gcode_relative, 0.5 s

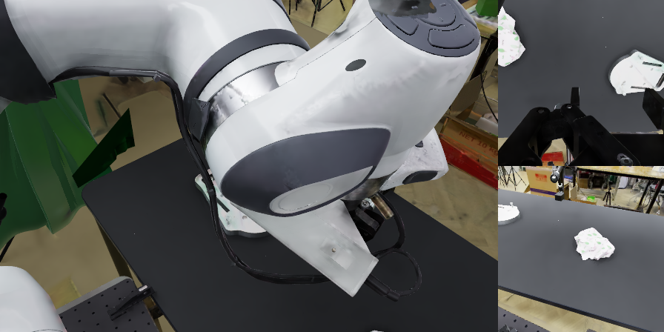R 367 -30 409, 14 29 -95, -31 92 24, 61. Camera 114 -258 817, 41 60 -68, 83 -56 0

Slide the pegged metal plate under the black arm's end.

G91 G1 X21.2 Y131.9 Z-35.3 A-2.4 B1.5 C-1.8 S34.5
